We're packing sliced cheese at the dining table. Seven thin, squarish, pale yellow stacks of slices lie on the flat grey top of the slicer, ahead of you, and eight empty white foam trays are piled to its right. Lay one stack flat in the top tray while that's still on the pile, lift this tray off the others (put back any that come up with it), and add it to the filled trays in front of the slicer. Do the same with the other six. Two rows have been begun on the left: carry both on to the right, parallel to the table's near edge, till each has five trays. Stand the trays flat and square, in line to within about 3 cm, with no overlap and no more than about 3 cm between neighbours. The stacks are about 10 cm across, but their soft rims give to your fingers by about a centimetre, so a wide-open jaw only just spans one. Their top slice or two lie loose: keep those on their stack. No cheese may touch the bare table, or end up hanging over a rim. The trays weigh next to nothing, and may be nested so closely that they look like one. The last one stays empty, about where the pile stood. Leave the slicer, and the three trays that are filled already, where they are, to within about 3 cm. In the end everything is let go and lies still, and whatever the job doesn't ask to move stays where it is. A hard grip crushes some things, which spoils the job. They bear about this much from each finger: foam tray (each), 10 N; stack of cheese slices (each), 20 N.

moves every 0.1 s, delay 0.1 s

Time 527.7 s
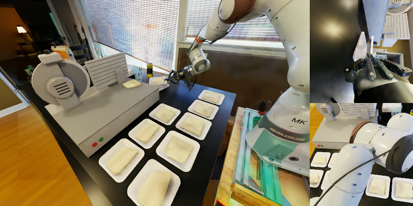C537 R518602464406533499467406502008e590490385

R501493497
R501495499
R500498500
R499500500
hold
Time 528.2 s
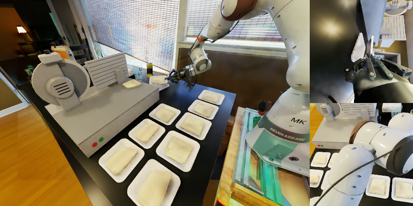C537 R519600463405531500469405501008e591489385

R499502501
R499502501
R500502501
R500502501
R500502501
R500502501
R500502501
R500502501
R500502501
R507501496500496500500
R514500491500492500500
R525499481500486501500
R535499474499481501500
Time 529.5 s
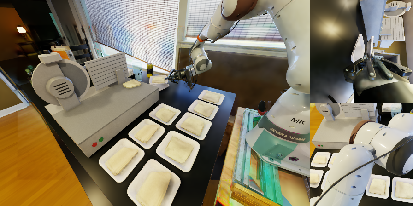C537 R520600461405531497469405500008e592489385

R532499478499483501500
R534499478499482501500
R534500476499480501500
R529501479499481501500
R532502478499480501500
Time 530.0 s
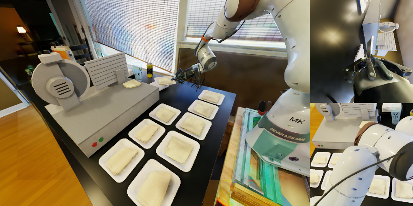C537 R532597452407528478472404495008e596489387

R535503476499478501500
R531503479500480501500
R533503477500479501500
R535503474499478501500
R529503478499481500500
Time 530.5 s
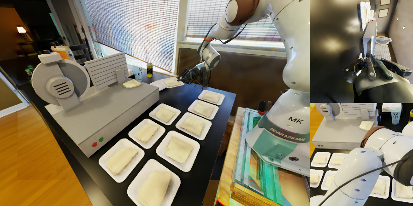C537 R543596443413526458477403489008e599492389

R526504473500479499500
R522504468500477499500
R516504473500480498500
R509504474501482498500
R504505476501483497500
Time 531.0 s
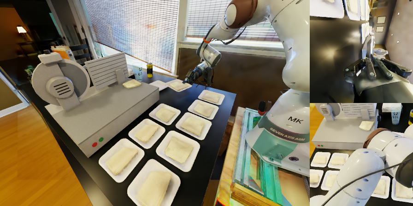C537 R550595431425525439481403484009e600494390

R502505475501484497500
R501504477501485496500
R503503483501488497500
R504502486501490497500
R505500489501492497500
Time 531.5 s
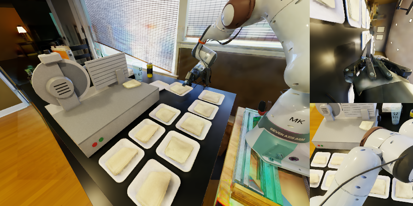C537 R548597424434527430482404480009e596494389

R506500489501492497500
R505499489501492497500
R504498488501492497500
R504498488501493497500
R505497490501494497500
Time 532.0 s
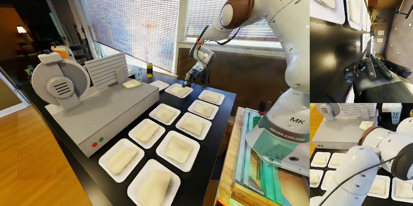C537 R547597421438528427483404479009e595494389

R506497493501495498500
R507497495501496498500
R508497495500497498500
R508497496500497497500
R508497496500497497500
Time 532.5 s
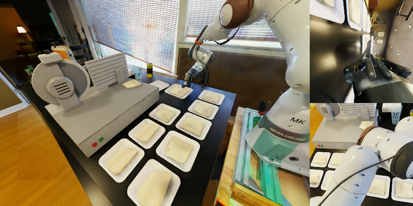C537 R547598420440528425483404478009e594494389

R506496496500497498500
R504496497
R502498498
hold
hold
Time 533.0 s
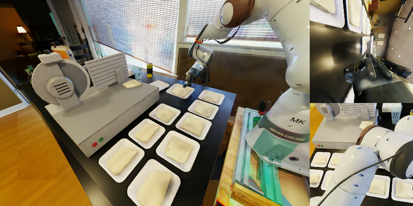C537 R549596419442529424482404477009e594493388

hold
hold
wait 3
R498508501503501498500
R497516500506501496500
R496525499509501493500
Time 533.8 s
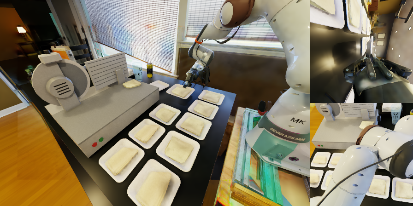C537 R549597419442530424481405477009e593493388

R494531498511500492500
R495523498509500494500
R496522498510500495500
R499521500510500495500
R500519501510500496500
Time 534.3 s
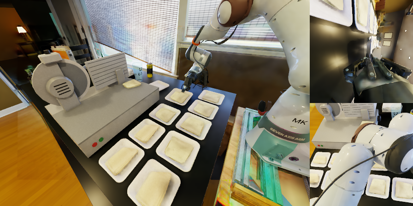C537 R547606418445541427473409469009e589492386

R501517500510500495500
R501515501510500495500
R501514501509500495500
R501511500508500497500
R501511501508500497500
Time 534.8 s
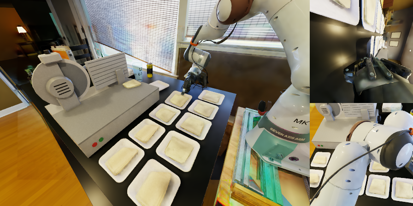C537 R547611418448550431467414462008e586489384

R502512501509499496500
R502513501509499496500
R501510501508499497500
R501507501506499498500
R501505501504499499500
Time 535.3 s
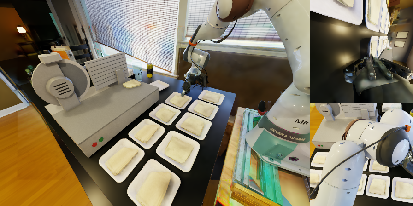C537 R547614418451557434463418456008e585487382

R502504502504500500500
R502504503503500500500
R502504503503500500500
R501503502
R500502501
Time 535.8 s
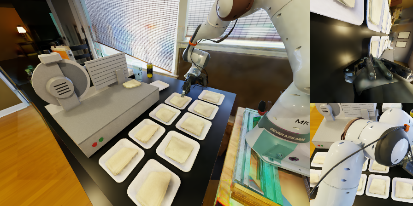C537 R547615418451559436463419454008e584486381

hold
hold
hold
hold
R499498500500500500509
R500495501500500500509
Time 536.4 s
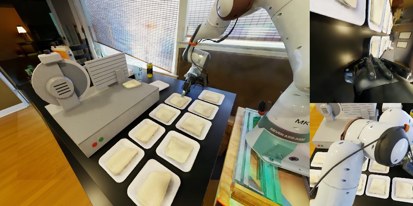C537 R547615418451559436463419454010e584486381

R504490507500500500506
R509485512
R514477517500500499500
R517470521501501498500
R508464531503504495515
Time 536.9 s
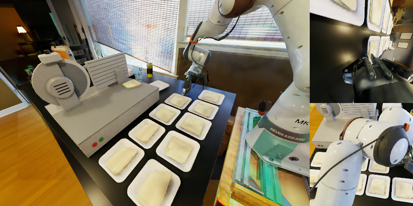C537 R550611422452562438463421451017e585483379

R498460540506506492515
R487469545506506491492
R480482547506506490483
R477495547506505489480
R483505535503504491489
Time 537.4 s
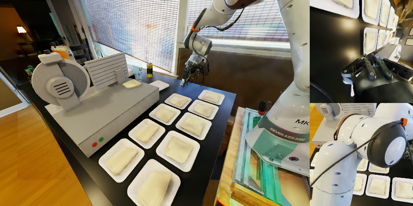C537 R546599436452570448454429446013e586479377

R484509537503504491500
R484512541504504491500
R481513548505504490500
R485513540503503491500
R483513541503503491500
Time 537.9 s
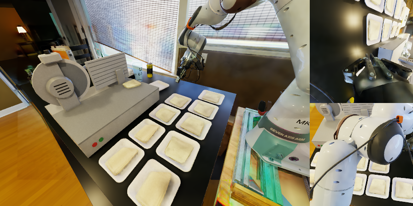C537 R539598448455577455447437443012e583482377

R482513544504504491500
R480513549505505490500
R484513539503504491500
R482515540503503491500
R480517540504503491500
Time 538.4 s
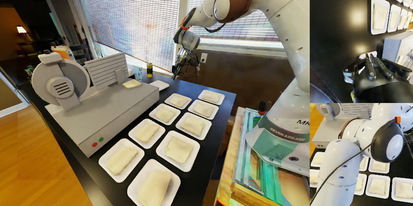C537 R533598460458583462441444442012e580489380

R480518542504504491500
R479522537503503492500
R481524530502502493500
R483525524501501494500
R488523518500501495500
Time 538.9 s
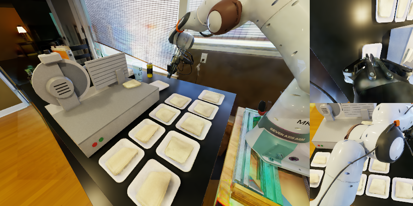C537 R526600470461586468437450441012e578497383

R490522515499501495500
R492520512498501496500
R493519510498501497500
R494518508498501497500
R494518506497500497500
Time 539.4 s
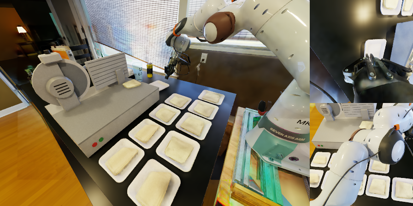C537 R522604475463588470435452441012e577504386

R493517505497500498500
R494516503497500498500
R497514501496500498500
R498511499496501498500
R499510498496501498500
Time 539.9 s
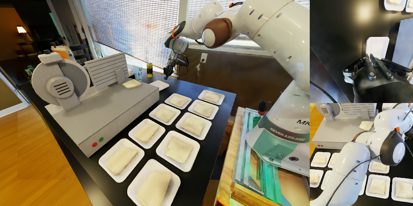C537 R521607477464589471435454440012e576509387

R500509498496500498500
R500509497496500499500
R499508499497500499500
R497503502
R495497504
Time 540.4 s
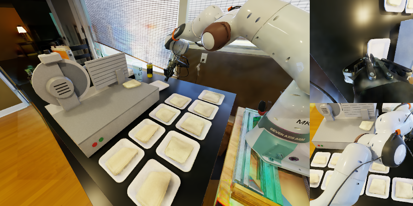C537 R522610475465588468433452443012e577511388

R494493504
R496493503
R498495501
hold
R502501498
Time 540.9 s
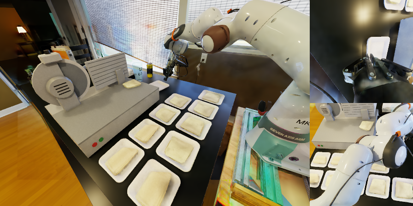C537 R520609477465588468434452442012e577514388

R502501498
R501501498
R501501498
R501501498
R501501498
R501500498
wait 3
